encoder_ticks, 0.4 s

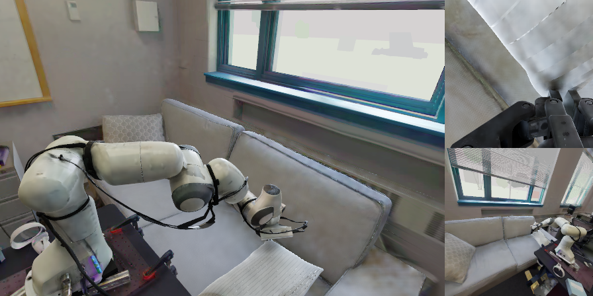R joints -28 89 18 -57 -24 153 -60, 706 -182 113, 17 5 -98, -76 64 -10, 6. Camera -68 -651 1036, 62 65 -44, 73 -68 3
1725,3066,2257,1404,1772,3784,1370,6

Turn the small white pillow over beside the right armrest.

1735,3074,2249,1405,1768,3795,1370,0
